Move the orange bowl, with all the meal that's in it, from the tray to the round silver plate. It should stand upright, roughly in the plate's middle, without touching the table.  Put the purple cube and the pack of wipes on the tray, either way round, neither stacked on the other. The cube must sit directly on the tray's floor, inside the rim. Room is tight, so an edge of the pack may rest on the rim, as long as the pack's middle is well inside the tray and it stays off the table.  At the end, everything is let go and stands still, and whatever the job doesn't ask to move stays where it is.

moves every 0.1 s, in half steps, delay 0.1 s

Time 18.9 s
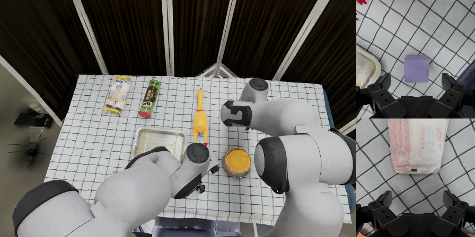C562 R568762377500600501578500437085e564624289 L509750307500600500548500412085e454606250

R500498496 L498562496
R500498496 L498578494
R500498496 L502576494
R500498496 L504570496498494498500
R500498496 L504546500498494498500
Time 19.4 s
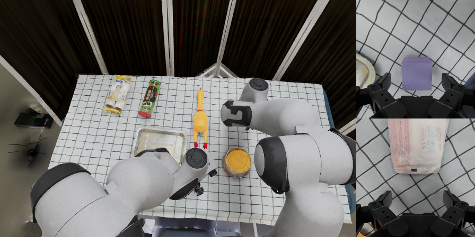C562 R568762377500600500578500437085e564624289 L508761306500600501546501411085e457608258

R500498496 L504528504498494500500
R500498496 L504512506500494500460
R500498496 L506504508500494500460
L506502508500494500460
L504502506500494500460
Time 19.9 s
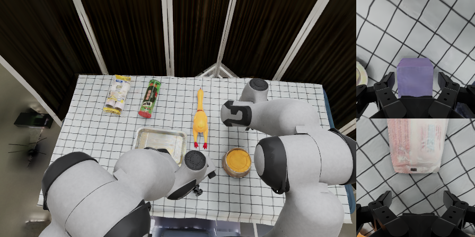C562 R568763377500600500578500437085e564624288 L508764306500600500547500412064e459610263

L504502506500496500460
L502504502500498500465
L502502500500500500474
L502502498500500500479
L502502498500500500479
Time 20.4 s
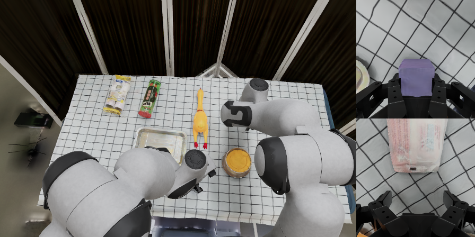C562 R568762377500600500578500437085e564624288 L509764306500600500549500413041e459610264

L502502498500500500479
hold
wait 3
L500476500
L500450500
L494422506500504500490
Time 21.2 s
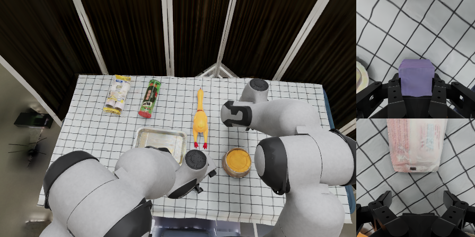C562 R568762377500600500578500437085e564624288 L510764306501600500549499413041e458609262

L485398513500510502490
L473384520500514502490
L456402539500526502490
L443428553500536502490
L445456547500534502490
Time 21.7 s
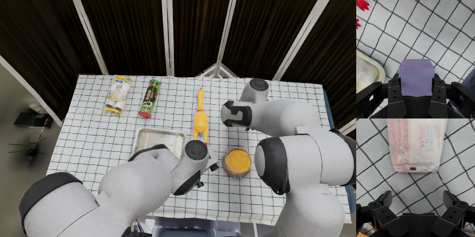C562 R568762377500600500578500437085e564624288 L508750312501600501540501408041e454606252

L441478554496536502490
L441490558496542502490
L453492549496536502490
L451496557496540504490
L450500563496544504490
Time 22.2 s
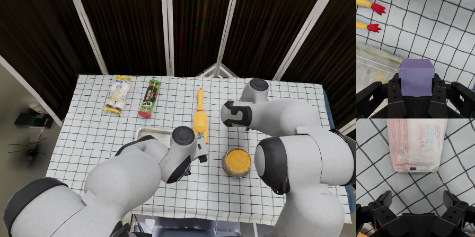C562 R568762377500600500578500437085e564624288 L499748323501600502519502402041e451606253

L457500555494538504490
R504516506 L455510559494538502490
R507530510 L455518561494540502490
R509534512 L463518548494534502490
R511540517 L472532536496524502490
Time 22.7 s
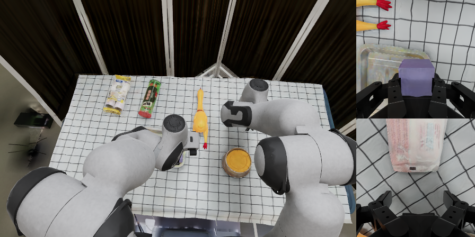C562 R568763376500600499578500437085e564624289 L491750334501600501497501400041e451607260

R511540523 L485540521496518502490
R514538527 L493542514498514500490
R514534529 L497540510498510500490
R514530529 L495532512500508498490
R514524529502502500500 L495524512500506498490
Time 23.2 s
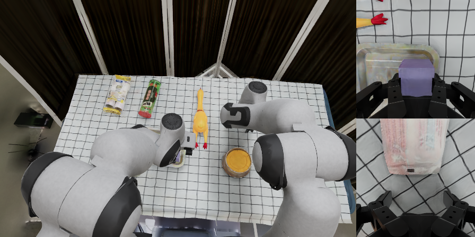C562 R569768376500600499578499437085e565626291 L490758336499600500490500400041e453610268

R514520529 L495518510
R514516529 L495514510
R514516527 L494512508
R514514527 L494512508
R513514523 L494510508
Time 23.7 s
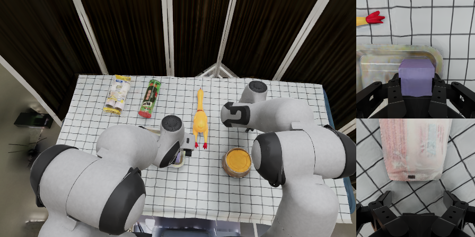C562 R570769379500600499578499437085e565628293 L489762336500600499489499401041e454612272

R511514521 L494504508
R509514518 L494500508
R509514516 L496496508
R509512516 L496494506
R509512516 L496494506
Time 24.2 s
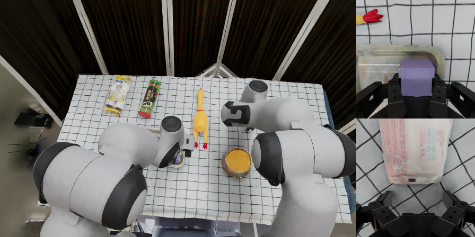C562 R571769379500600499577499437085e565629294 L489763337500600499489499401041e454613274

R507512514 L496494506
R505510510 L494494506
R500506506 L494494504
R496502502 L496496502
R494498500 L500496498
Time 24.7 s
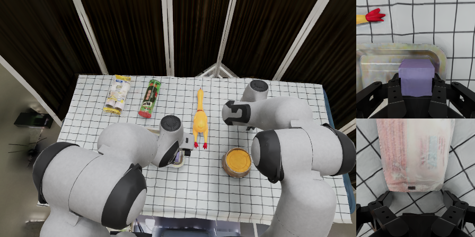C562 R572771381501600500577499437085e566630295 L489763338500600500488500401041e454613274

R496498498 L502496498
R498498496 L504496496
L502496496
L502496498
L500496498
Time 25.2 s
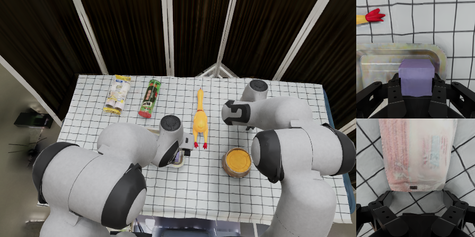C562 R572771381500600500578500437085e566630295 L489763338500600500488500401041e454613274

L498496498
L498496498
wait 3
L500500496
L500500496
L498500496
L498500496498500502526
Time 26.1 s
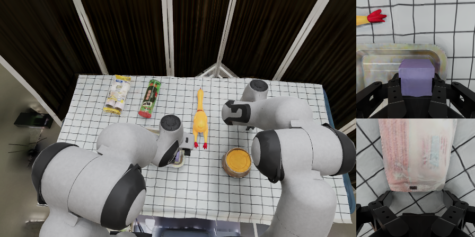C562 R572771381500600500577500437085e566630295 L489763338500600500488500401041e454612274

L498500496498500502526
L498500496498500502526
L500500496500500502518
L500500498500500500510
hold
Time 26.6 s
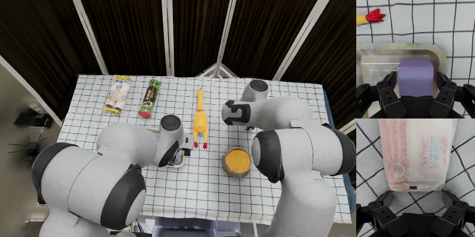C562 R572771381500600499577500437085e566630295 L489763338500600500488500401068e454612273

hold
hold
hold
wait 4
R502502504 L500476500
R504502508 L500454500
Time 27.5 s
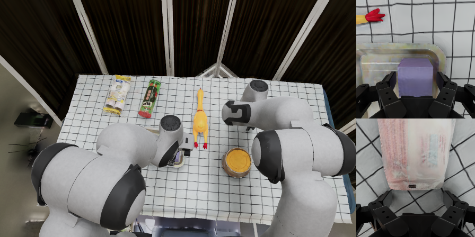C562 R572771381500600499577500437085e566630295 L489762338500600500488500401068e453612272

R507504510 L480432499500500500517
R509504514 L462420498500500500517
R509504514 L454428497500500500514
R507506516 L432446494500500498506
R507506518 L415466493
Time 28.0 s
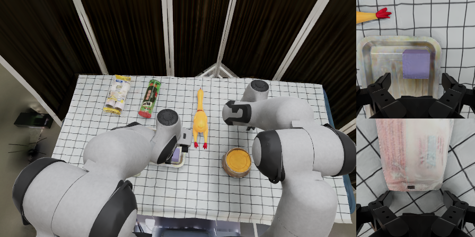C562 R573771381500600500577500436085e566630295 L484751338499600500488500401085e450608263

R507506520 L401480494
R507508520 L424490494
R507508520 L426488496
R507510520 L424486496
R509512521 L414484497
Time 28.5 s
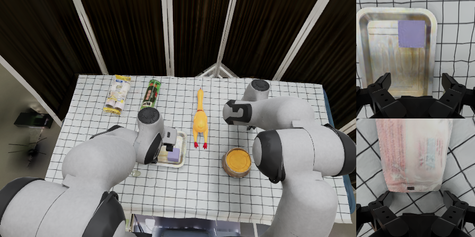C562 R573770381500600500577500436085e566630295 L469748337499600500489500401085e446606256

R509512521 L432486498
R509512521 L428486498
R507514520 L424484496
R507514520 L412484497
R505514520 L430486498
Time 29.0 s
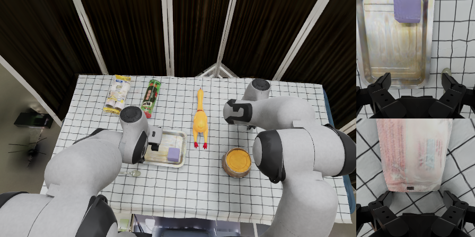C562 R573770382500600500577500436085e566630295 L454746337499600500489500401085e443605252

R505514520 L426486498
R505514518 L424486498
R505512512 L412484497
R504510508 L430488498
R502504502500498500485 L424486498
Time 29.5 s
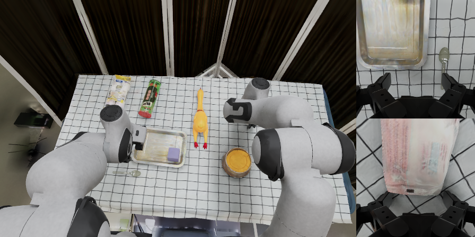C562 R574771384500600499577499436085e567632296 L441743337500600500490500401085e440605249

R502504502502498500485 L418486499
R502506498502500500489 L406484500
R502510494 L424488500
R502510492 L420486501
R502510492 L416484503
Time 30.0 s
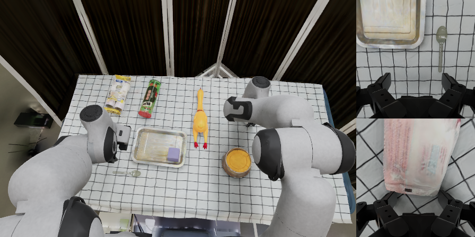C562 R574770385500600500578500437070e567632296 L427741336501600500490500401085e438604246

R502510492 L404482506
R502510492 L420484507
R502498492 L416484507
R502484492 L412484507
R502470492 L402482508
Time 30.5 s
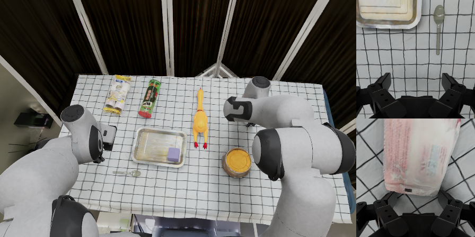C562 R574770385500600500577500437070e567632296 L414739335501600501490501401085e436604245

R500470492 L418486509
R499454490 L422488509
R499442488 L430492508
R499434488 L432496508496504504500
R497432486 L436498508496504504500
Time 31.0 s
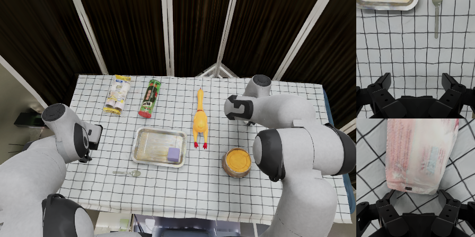C562 R574766386500600500577500437070e567630295 L402736335501600502490502401085e434604245

R497438484 L440500509496504502500
R497450482 L450502509
R497458480 L454504509
R499464480 L459506510
R499464480 L459506510
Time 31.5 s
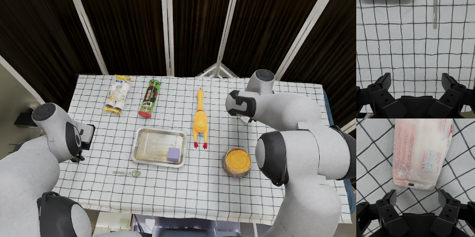C562 R574760387499600501577501436070e567627292 L397735335501600502489502401085e434605245

R499462480 L459506510
R499460480 L458504508
R499464480 L462504508
R499470480 L468506508
R499476478 L475506510
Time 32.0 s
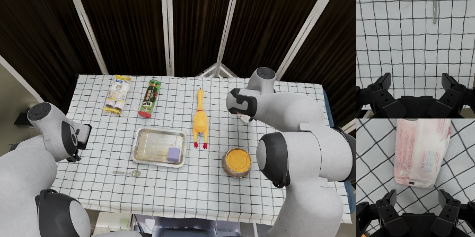C562 R574758387499600501577501436070e567626291 L394734335501600501489501401085e433605246

R499478478 L477508509
R499482478 L479508509
R499486482 L479508509
R499492486 L480506507
R500498492 L484506505
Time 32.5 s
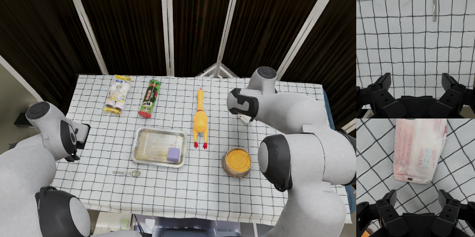C562 R574755384500600500578501437070e567624289 L392735336500600500488500401085e433605247

L492504504
R498504502
R498504506
R498502506 L504496500
R500502506 L504496498
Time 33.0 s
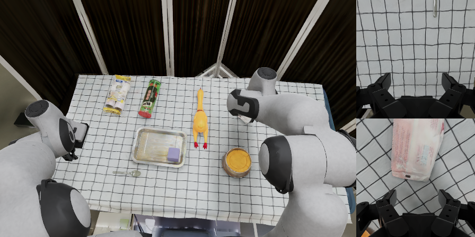C562 R574755383500600500578500437070e567623288 L390736336500600499488499401085e432605250

R500502506 L504496498
R502502506 L504496498
R502502506 L504496498
R502502506 L504496498
R500502506 L504496498
R500502506 L504496498
R500502506 L504496498
R500502506 L504498498
R500504506 L504500498
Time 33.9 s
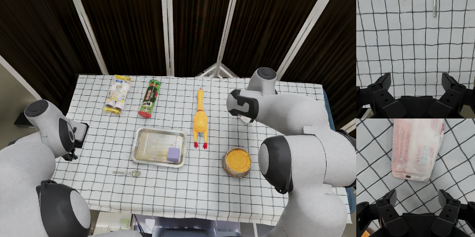C562 R574755384500600500577500437070e567623288 L390735336500600500488500401085e432605249

R500504504 L504502498
R500504504 L504504498
R500504502 L504502498
hold
hold
hold
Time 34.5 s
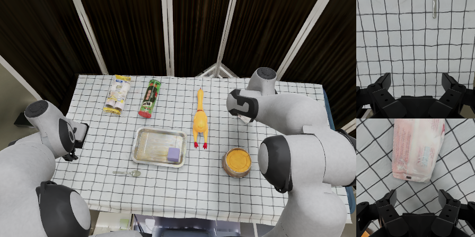C562 R574755384500600500577500437070e567624288 L391735336500600499488500401085e432605249

hold
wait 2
R488510497500508500515
R478522493500516500515
R463540490500524500511
R455552487498528500500
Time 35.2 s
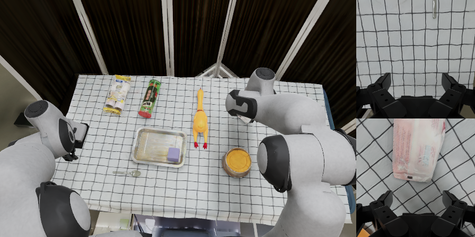C562 R572757384500600500574500432085e566625290 L391735336500600500488500401085e433605249

R465544486498522500500
R481544491500516502500
R498540496500512502500
R506534500500510502500
R508530502500508502500
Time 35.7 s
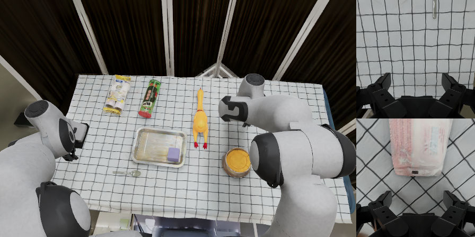C562 R568765383501600500567499426085e563628293 L391735336500600500488500401085e433605249

R506526506500506504500
R504522508
R505520510
R502516508
R507512510
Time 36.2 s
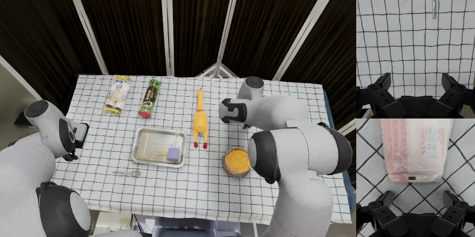C562 R569770384502600500567498425085e564631296 L391735336500600500488500401085e433605249

R509508512
R511504513
R509502512
R504502506
hold
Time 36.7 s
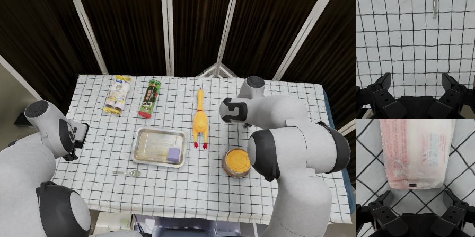C562 R571770386502600500566499425085e564632297 L391735336500600500488500401085e433605249

hold
hold
R502502502
R504502506
R506504508
